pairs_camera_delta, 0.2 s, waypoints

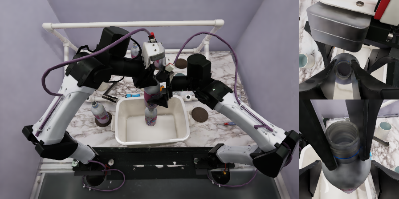R 4 -37 616, -98 3 19, 7 -87 49, 85. L 17 -74 559, 85 4 52, 25 84 -48, 26. Camera 855, 0 -49 -87

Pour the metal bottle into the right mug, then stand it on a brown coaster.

R: position x=-2 y=-1 z=+5 rotation rx=-0.4 ry=+0.4 rz=+0.0 grip=-1 | L: position x=+0 y=+0 z=+0 grip=-7
